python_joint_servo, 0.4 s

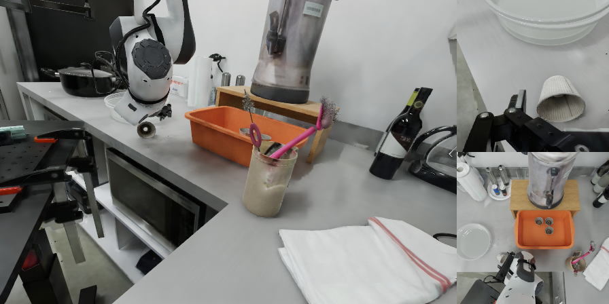R joints -23 28 27 -146 83 140 11, 371 198 71, 0 80 -60, 100 0 1, 89. Camera 318 -512 299, 43 80 -42, 90 -41 14
arm.servo_j([-0.395, 0.492, 0.478, -2.542, 1.454, 2.447, 0.191])
arm.gripper.move(0.089)

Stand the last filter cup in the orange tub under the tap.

arm.servo_j([-0.377, 0.598, 0.469, -2.485, 1.444, 2.486, 0.154])
arm.gripper.move(0.088)
